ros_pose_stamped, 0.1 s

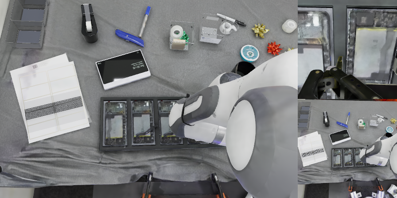R 394 -60 26, -1 0 -100, -2 100 0, 83. Camera 154 182 899, 35 -7 -93, -1 -100 7
pose: {position: {x: 0.3941, y: -0.0600, z: 0.0264}, orientation: {x: 0.009, y: -1.000, z: 0.002, w: 0.005}}
gripper: {position: 0.0833}

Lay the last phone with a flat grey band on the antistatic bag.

pose: {position: {x: 0.3940, y: -0.0583, z: 0.0272}, orientation: {x: 0.008, y: -1.000, z: 0.001, w: 0.003}}
gripper: {position: 0.0842}
